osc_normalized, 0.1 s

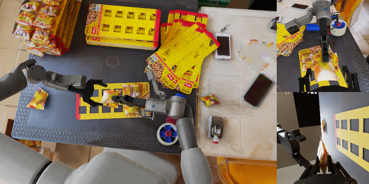R 313 200 118, -23 94 -26, 6 -25 -96, 15. L 300 247 156, 23 -84 -49, -97 -25 -1, 71. Camera 127 7 1142, 24 11 -96, 43 -90 0

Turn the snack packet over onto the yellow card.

[0.000, 0.000, 0.000, 0.000, 0.000, 0.000, 0.67, 0.001, -0.028, -0.029, 0.000, 0.000, 0.000, -1.00]
